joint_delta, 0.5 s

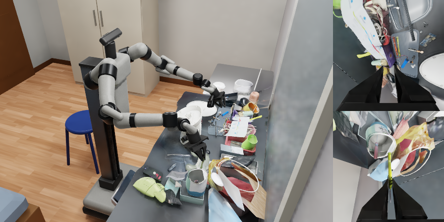R joints -40 47 -19 -87 -60 -37 -68, 610 -325 260, 47 -17 -86, 60 78 17, 9. L joints -22 48 -22 -96 -51 6 -53, 591 329 136, 56 9 -82, -81 27 -52, 26. Camera 768 -1210 1123, -29 77 -56, 94 35 0

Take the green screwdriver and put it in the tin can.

R500500500501499500499494 L504360507649474549500496
